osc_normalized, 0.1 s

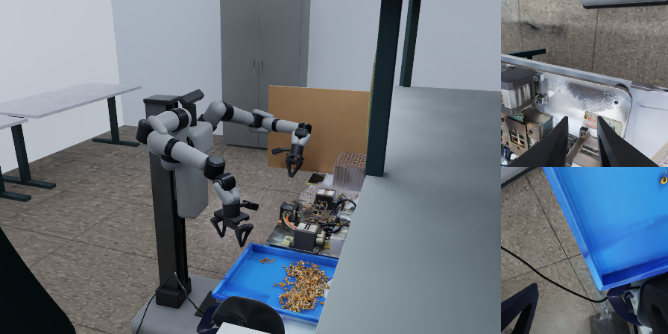R 392 -496 170, 0 0 -100, 90 -44 0, 89. L 457 118 174, -11 -41 -91, -2 91 -41, 24. Base. Camera 822 -1690 881, -28 90 -34, 96 29 0

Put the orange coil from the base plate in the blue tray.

[0.000, 0.000, 0.000, 0.000, 0.000, 0.000, -1.00, 0.026, -0.062, -0.012, 0.172, 0.070, -0.055, 0.46, 0.000, 0.000, 0.000]
